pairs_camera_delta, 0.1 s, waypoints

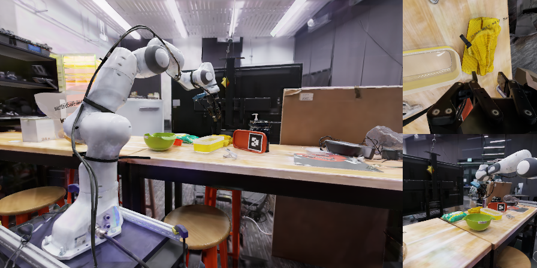R 104 -103 1211, 23 93 28, 55 -36 75, 44. Camera 234, 1 -99 -13

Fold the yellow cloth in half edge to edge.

position x=+0 y=-1 z=-1 rotation rx=+0.0 ry=+0.0 rz=+0.1 grip=+1
